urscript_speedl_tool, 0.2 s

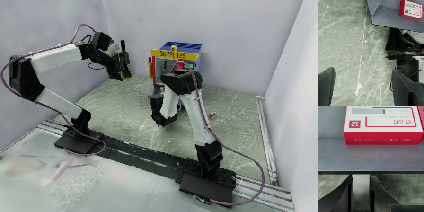R 50 596 831, 34 18 93, 94 0 -34, 12. L -180 388 829, 53 63 57, 83 -52 -20, 56. Camera 627, 0 58 82, 100 0 0

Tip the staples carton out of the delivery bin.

speedl(in_tool([0.002, -0.001, 0.001, 0.02, -0.01, -0.01]), a=5) # right
rq_move(234) # right
speedl(in_tool([0.000, 0.000, 0.000, 0.00, 0.00, 0.00]), a=5) # left
rq_move(89) # left
